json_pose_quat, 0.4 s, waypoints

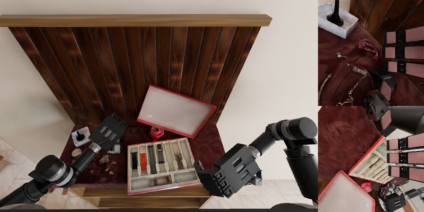R 327 -221 85, -54 17 -82, 20 98 7, 44, tips -24 92 161, -32 134 162, -35 158 140, -32 177 114. L 568 231 20, 25 -65 -72, -96 -24 -12, 29, tips -21 -99 157, -32 -133 151, -40 -146 121, -39 -163 93. Base. Camera 111 0 741, 69 0 -73, 0 -100 0
{"right": {"position": [0.327, -0.221, 0.085], "rotation": [0.289, -0.085, -0.951, -0.065], "gripper": 0.044, "thumb": [-0.024, 0.092, 0.161], "index": [-0.032, 0.134, 0.162], "middle": [-0.035, 0.158, 0.140], "ring": [-0.032, 0.177, 0.114]}, "left": {"position": [0.568, 0.231, 0.020], "rotation": [0.187, 0.715, -0.589, 0.326], "gripper": 0.029, "thumb": [-0.021, -0.099, 0.157], "index": [-0.032, -0.133, 0.151], "middle": [-0.040, -0.146, 0.121], "ring": [-0.039, -0.163, 0.093]}, "base": [0.000, 0.000, 0.000]}

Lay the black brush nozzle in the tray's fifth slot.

{"right": {"rotation": [0.291, -0.083, -0.951, -0.066], "index": [-0.031, 0.133, 0.161], "middle": [-0.034, 0.159, 0.141], "ring": [-0.032, 0.178, 0.114]}, "left": {"position": [0.570, 0.230, 0.021], "rotation": [0.191, 0.713, -0.590, 0.327], "gripper": 0.022, "thumb": [-0.020, -0.099, 0.157], "middle": [-0.041, -0.139, 0.116], "ring": [-0.040, -0.156, 0.089]}}
